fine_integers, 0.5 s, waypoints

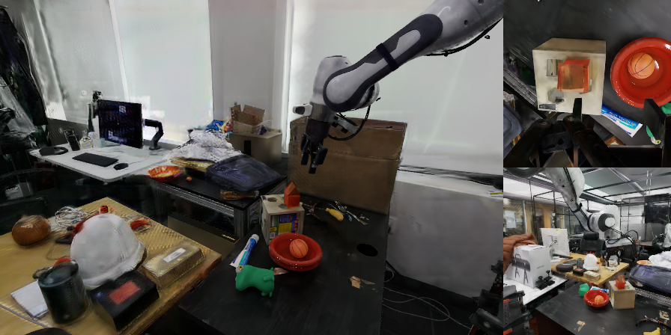R 709 -73 314, 14 2 -99, -87 49 -11, 64. Camera 244 584 604, 71 -61 -35, -65 -76 1
70898,-7274,31428,-15255,26012,-841,6367

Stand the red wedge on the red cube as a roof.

71166,-7340,31574,-15091,25962,-843,6429
